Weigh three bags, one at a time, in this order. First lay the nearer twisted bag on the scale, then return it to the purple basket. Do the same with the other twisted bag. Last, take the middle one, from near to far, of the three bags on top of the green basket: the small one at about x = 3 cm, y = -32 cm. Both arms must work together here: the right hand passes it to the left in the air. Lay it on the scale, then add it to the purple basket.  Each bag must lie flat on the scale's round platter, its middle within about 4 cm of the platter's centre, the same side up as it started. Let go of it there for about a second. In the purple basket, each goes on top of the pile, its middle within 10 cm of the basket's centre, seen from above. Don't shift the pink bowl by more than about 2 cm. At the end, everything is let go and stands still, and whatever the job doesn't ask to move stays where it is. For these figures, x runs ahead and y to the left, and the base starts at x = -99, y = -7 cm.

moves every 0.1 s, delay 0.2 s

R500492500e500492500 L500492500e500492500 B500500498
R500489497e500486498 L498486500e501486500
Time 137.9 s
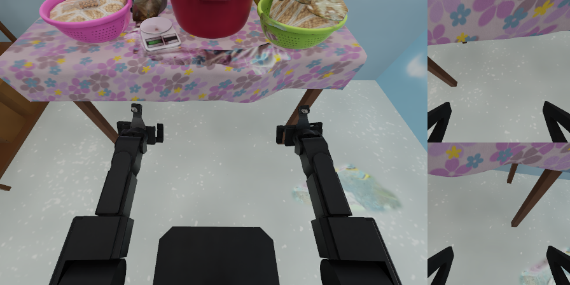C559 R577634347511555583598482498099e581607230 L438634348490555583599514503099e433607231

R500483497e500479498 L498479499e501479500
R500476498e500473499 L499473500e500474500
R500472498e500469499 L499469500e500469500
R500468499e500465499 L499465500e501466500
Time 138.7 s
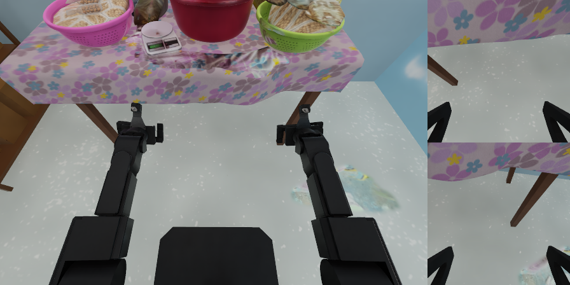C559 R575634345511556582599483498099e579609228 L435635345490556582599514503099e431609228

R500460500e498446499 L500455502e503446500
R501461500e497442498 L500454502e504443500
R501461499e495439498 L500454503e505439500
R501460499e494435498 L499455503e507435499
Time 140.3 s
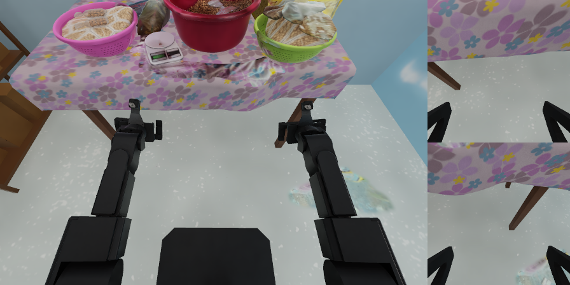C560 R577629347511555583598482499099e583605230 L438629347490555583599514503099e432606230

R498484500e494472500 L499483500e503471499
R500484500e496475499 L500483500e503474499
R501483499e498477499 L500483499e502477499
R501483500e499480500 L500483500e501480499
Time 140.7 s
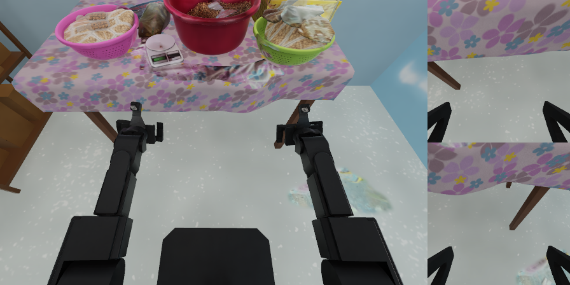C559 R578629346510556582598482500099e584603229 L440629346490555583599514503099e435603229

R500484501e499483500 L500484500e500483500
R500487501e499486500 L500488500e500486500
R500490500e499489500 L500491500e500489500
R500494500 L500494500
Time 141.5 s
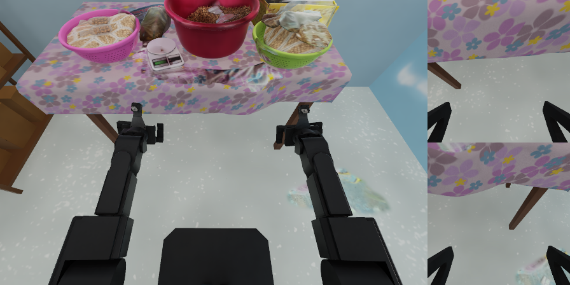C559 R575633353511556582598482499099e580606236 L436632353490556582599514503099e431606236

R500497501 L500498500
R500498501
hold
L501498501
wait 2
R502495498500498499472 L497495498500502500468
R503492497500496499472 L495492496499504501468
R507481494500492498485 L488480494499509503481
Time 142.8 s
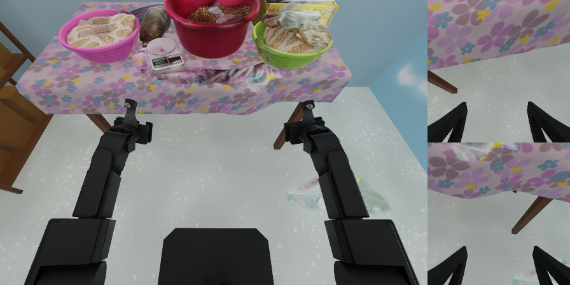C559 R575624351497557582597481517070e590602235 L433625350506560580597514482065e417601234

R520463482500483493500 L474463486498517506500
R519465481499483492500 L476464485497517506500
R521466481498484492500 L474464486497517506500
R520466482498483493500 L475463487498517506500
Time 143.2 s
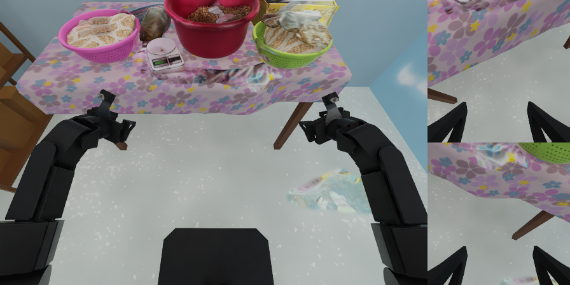C559 R580611345482558579589475539070e606593232 L426613344522563574589517459065e400591233

R520466482499483492500 L473464488498517506500
R521466483499484492500 L474463490498517505500
R519464485499484493500 L469466491497515506500
R520464486499484493500 L470470490496515506500
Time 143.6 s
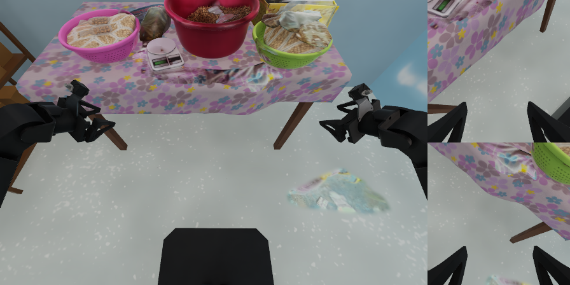C559 R587596337465562570571470563070e624576231 L418597336541568561570520431065e382572233

R520463487499484493500 L470470490495515506500
R523461490499485493500 L473474491495514504500
R524459493500485493500 L474476493496511504500
R522464494500486494500 L481486496497506503500
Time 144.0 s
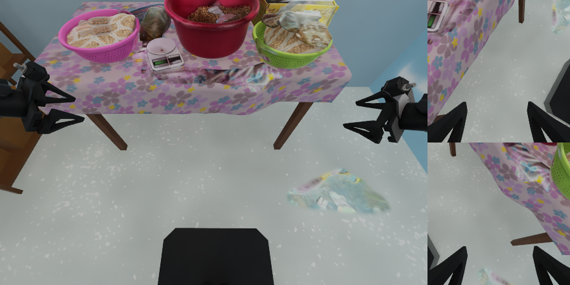C559 R591583328452567556549467581070e636559231 L409584330550574546548521415065e372555236

R518471495499489495500 L487492499498503502500
R515476497499492496500 L492496499
R511484500500497497500 L494497501
R510486500500498498500 L494497501
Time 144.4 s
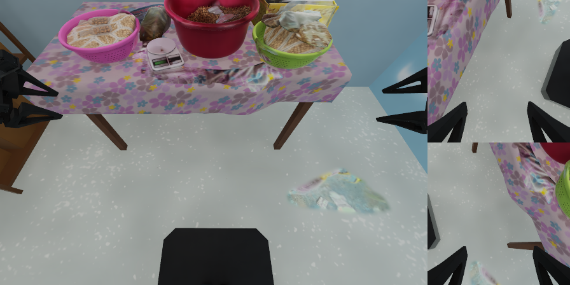C559 R596573325447571547531465588070e641546233 L405579328552576540541519411065e369547238

R508486497499495498500 L496498501
R511483500500496498500 L496499501
R510484501501498498500 L496499501
R508489500500498499500e504481501 L497498501e498491501
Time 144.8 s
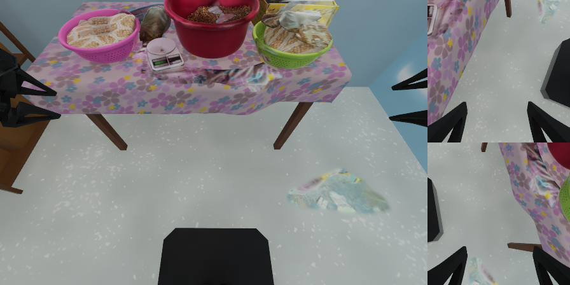C559 R598569323445573542524466591070e643540234 L404579328551576540541519411065e368546238

R506490500e504480500 L499498500e498491500
R511490500500499496500 L498499499
R508489499501498497500
R507489501501498498500
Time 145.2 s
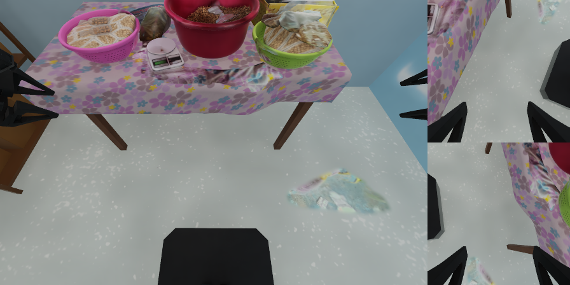C559 R599566322444573539519466592070e644536235 L403579328551576540541519411065e368544238

R508492502
R507493504e502487499
R506495502e502488498
R506495500
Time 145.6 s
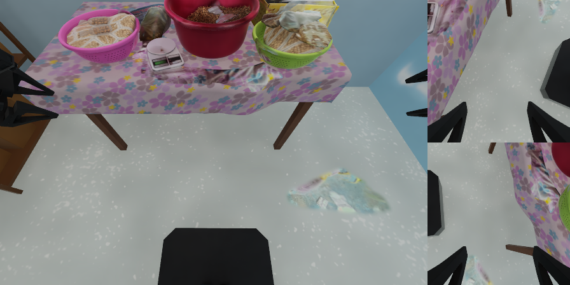C559 R600564322443573537516465592070e644534236 L403579328551576540542519411065e368544238

R503493502
R503494501
R502494501
R502497500
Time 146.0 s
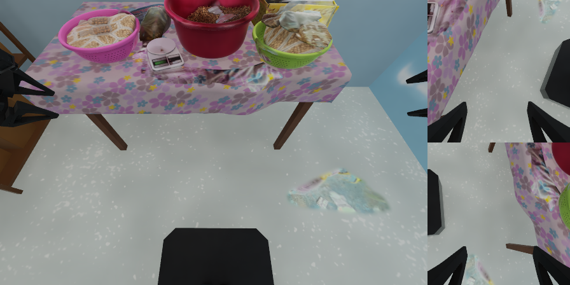C559 R600564322444574538516465592070e645532236 L403579328551576540542519411065e368544238

R501498500
R500498500
R501498501
hold
hold
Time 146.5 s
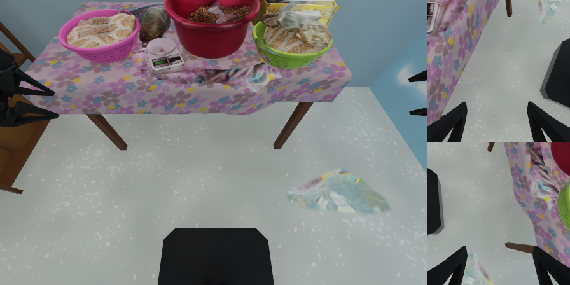C559 R601563322444574538516465592070e645532235 L403579328551576540542519411065e368544238

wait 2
B505502500
B510503500
B514504500
B518506500
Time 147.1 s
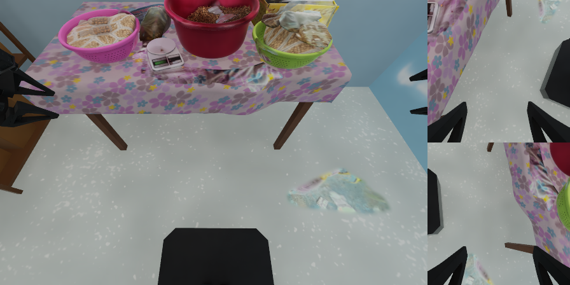C559 R601563322444574538516465592070e645532236 L403579328551576540542519411065e368544239

B519506500
B520507500
B520507500
B520507500
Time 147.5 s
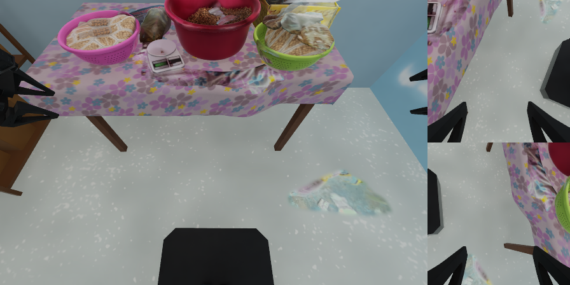C560 R600565315445574539517465592070e643533228 L402581324551576539541519411065e366545234

B520506500
B519506500
B519506500
B519506500
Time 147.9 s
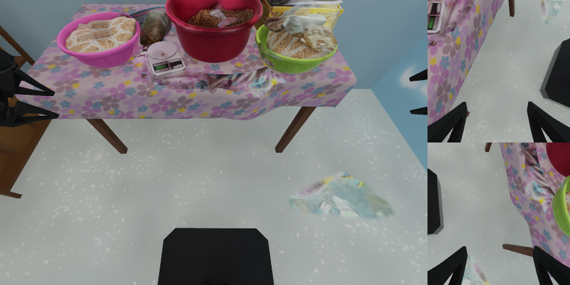C560 R598565322444574538515465592070e643534236 L401582327551576540542519411065e366546236

B519506500
B520507500
B520507500
B520507500
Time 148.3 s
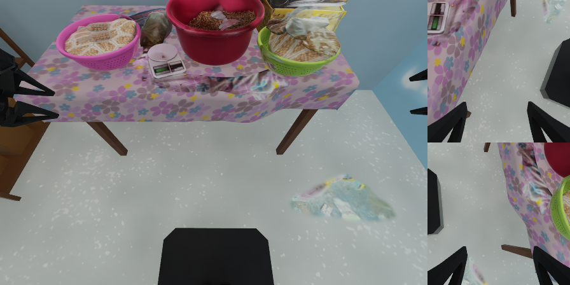C560 R603565317444574538516465592070e647534231 L405581322551576540542519411065e370546232

B520507500
B519506500
B519506500
B519506500
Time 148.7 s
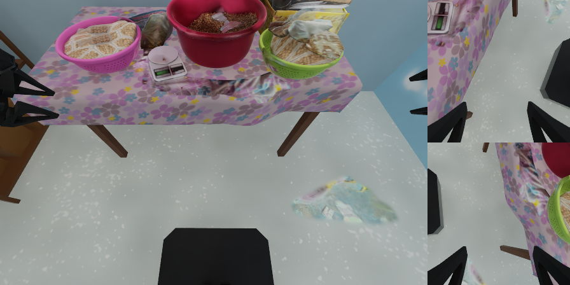C559 R600568320445574539517465592070e642537233 L402584328551576539541519411065e366549238

B519506500
B520506500
B520507500
B520507500
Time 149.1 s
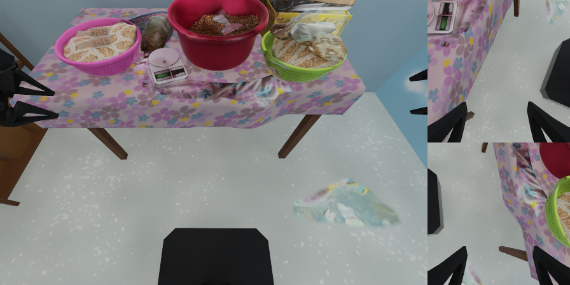C560 R601564317445574538517465592070e644533230 L403580324551576539541519411065e367545234

B520507500
B519506500
B519506500
B519506500
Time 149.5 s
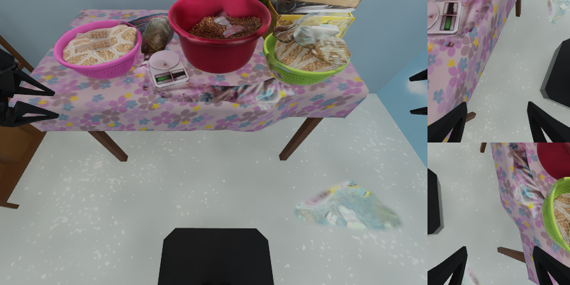C559 R606563318444574538516465592070e650532231 L409579323551576540542519411065e373544233

B519506500
B519506500
B520507500
B520507500
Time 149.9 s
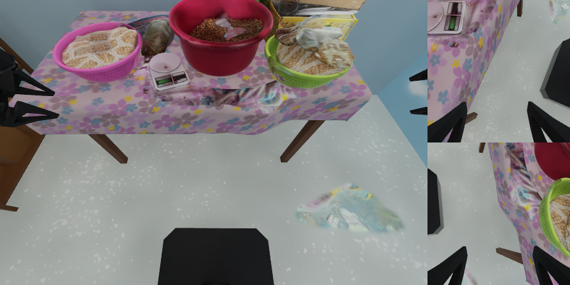C559 R602564317444574538516465592070e646533231 L404580322551576540542519411065e369545232

B520507500
B520507500
B519506500
B519506500
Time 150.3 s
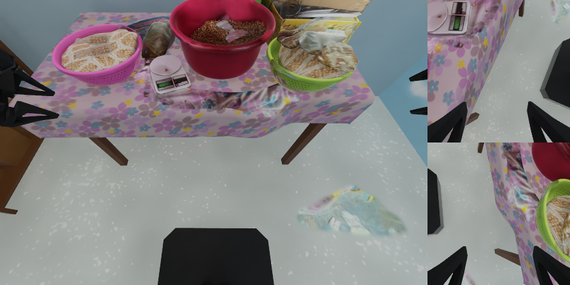C559 R604565321444574538516465592070e647534234 L406581327551576540541519411065e370546237

B519506500
B519506500
B520506500
B520506500
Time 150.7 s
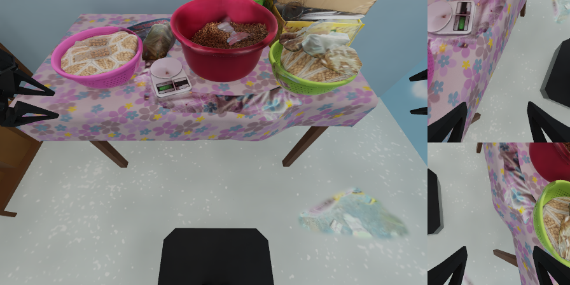C559 R603563320445574539517465592070e645531233 L405579328551576539541519411065e368543239

B520507500
B519507500
B519507500
B519506500
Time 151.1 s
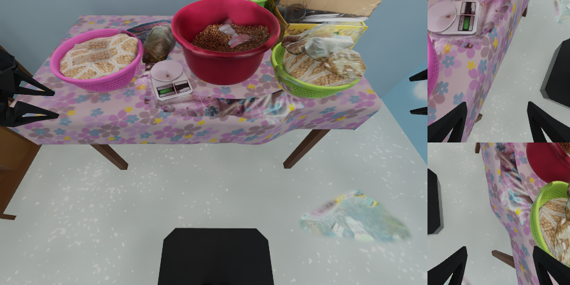C559 R602562318445574538517465592070e645530231 L405578325551576539541519411065e368542235

B519506500
B520506500
B520506500
B520507500
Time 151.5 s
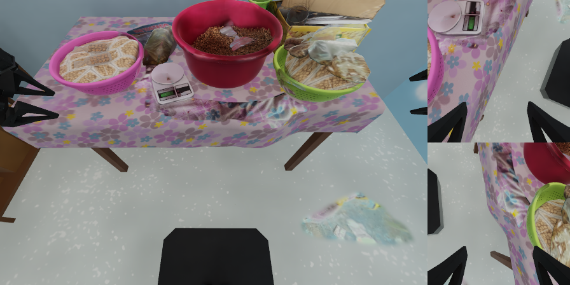C559 R608564318444574538516465592070e652533232 L410580323551576540542519411065e375545233

B520507500
B519507500
B519506500
B519506500
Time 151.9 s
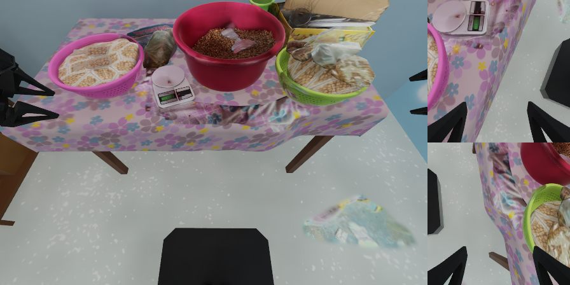C559 R603563319444574538517465592070e646532232 L405579325551576540541519411065e369544235

B519506500
B520506500
B520507500
B520507500
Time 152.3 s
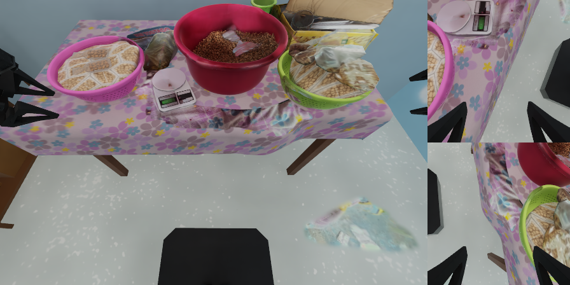C560 R602564317444574538517465592070e645533230 L404580323551576540541519411065e368545233

B520507500
B519506500
B519506500
B519506500
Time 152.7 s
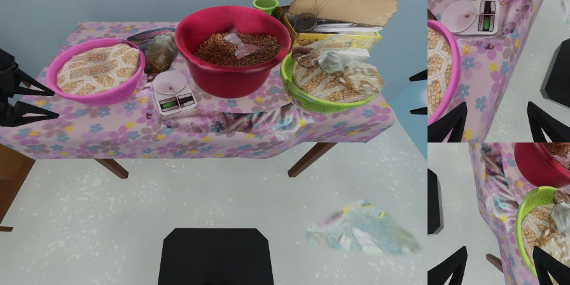C560 R603564317444574538516465592070e647533231 L406580324551576540542519411065e370544233

B519506500
B519506500
B520507500
B520507500
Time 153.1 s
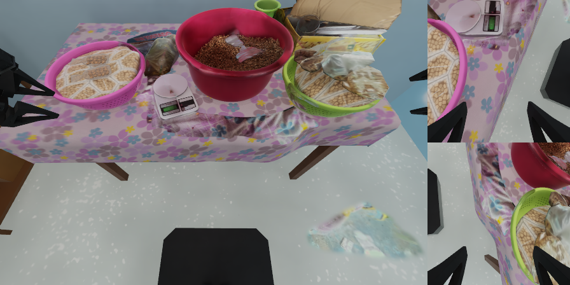C559 R599567315444574538516465592070e643536228 L402583322551576540541519411065e366548232

B520507500
B520506500
B519506499
B519506500
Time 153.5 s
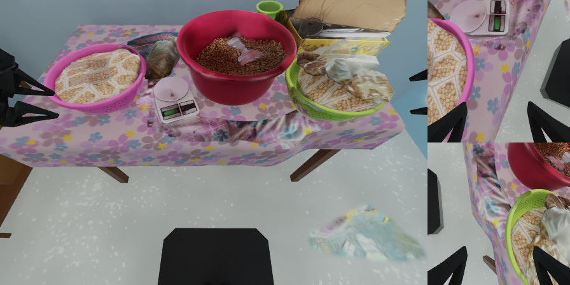C560 R603560316444574538516465592070e646529229 L405576322551576540541519411065e369541232

B519506500
B519507500
B520507500
B520507500
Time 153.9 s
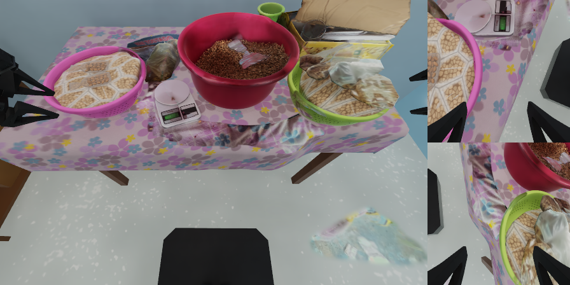C560 R603566314444574538516465592070e646535227 L405582320551576540542519411065e369547230

B520506500
B520506500
B519506500
B519506500
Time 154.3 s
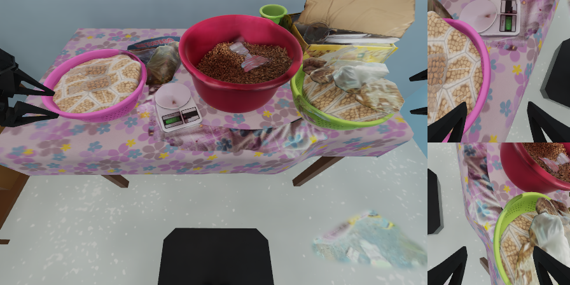C559 R602565317444574538516465592070e645534231 L404581323551576540542519411065e369546233

B519507500
B519507500
B519507500
B520506500
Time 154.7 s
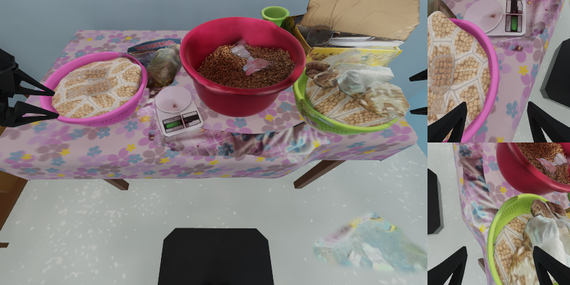C559 R606564314445574539517465592070e648533227 L408580323551576539541519411065e371545233

B520506500
B520506500
B520506500
B519506500
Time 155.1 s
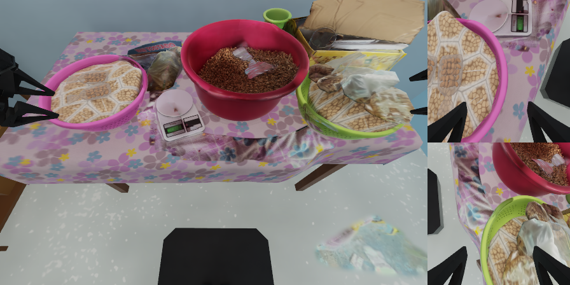C559 R603565318445574538517465592070e645534231 L405581325551576539541519411065e369546235

B519507500
B519507500
B519507500
B520506500
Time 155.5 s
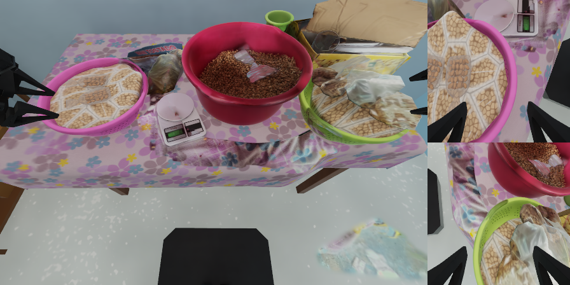C560 R604564316444574538516465592070e648533229 L406580321551576540542519411065e371545231

B520506500
B520506500
B520506500
B519507500
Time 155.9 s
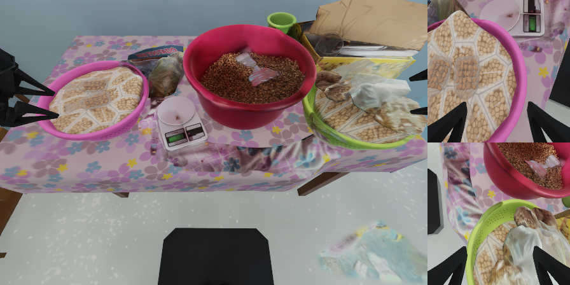C560 R601565310445574539517465592070e643534223 L403581319552576539540519410065e366546229

B519507500
B519507500
B519506500
B519506500
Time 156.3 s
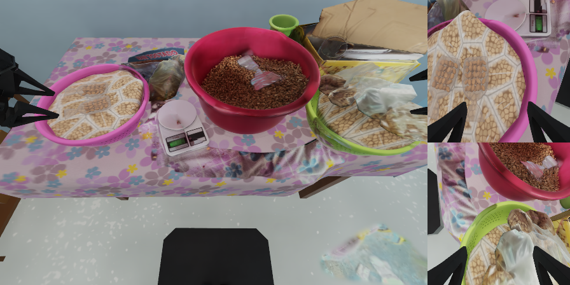C560 R602565318444574538517465592070e645534231 L404581325551576540541519411065e368546235

B520506500
B520506500
B520506500
B520507500
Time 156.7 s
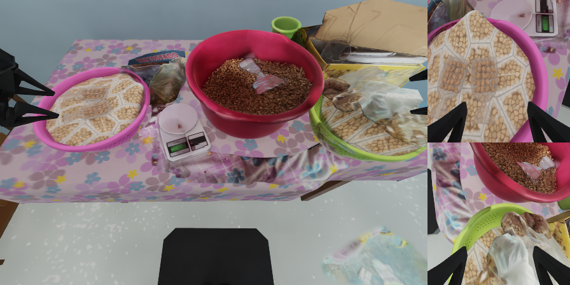C559 R604564318445574538517465592070e646532231 L406580325551576539541519411065e370544235

B519507500
B519507500
B519506500
B515505500
